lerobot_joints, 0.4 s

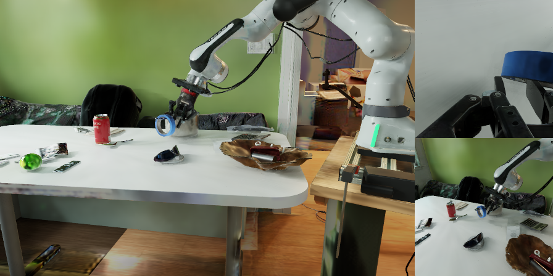R joints -16 52 25 -87 18 149 59, 755 122 82, 21 47 -86, 94 14 31, 29. Camera -30 1141 352, 51 -83 -25, -85 -52 0
{"j1.pos": -16.0, "j2.pos": 52.3, "j3.pos": 24.8, "j4.pos": -87.3, "j5.pos": 18.3, "j6.pos": 148.9, "j7.pos": 59.4, "grip.pos": 33}

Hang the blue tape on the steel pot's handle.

{"j1.pos": -18.7, "j2.pos": 47.9, "j3.pos": 26.0, "j4.pos": -91.8, "j5.pos": 19.2, "j6.pos": 148.4, "j7.pos": 58.5, "grip.pos": 32}
